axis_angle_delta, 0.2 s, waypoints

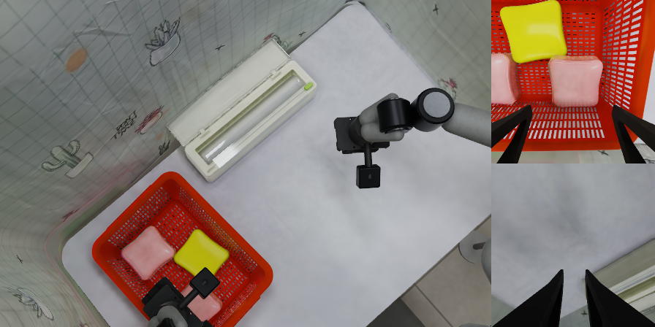R 394 -219 161, 7 5 -100, 57 82 8, 24. L 353 259 129, 0 -20 -98, -100 -9 2, 89. Camera 308 138 1245, 17 -14 -97, -64 -77 0

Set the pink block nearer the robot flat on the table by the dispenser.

right position: 0.0 0.0 0.0; rotation: -0.10 -0.01 -0.99 0.8; gripper: 2.4
left position: -0.3 -0.4 -2.5; rotation: 0.71 0.13 -0.69 2.3; gripper: 9.0
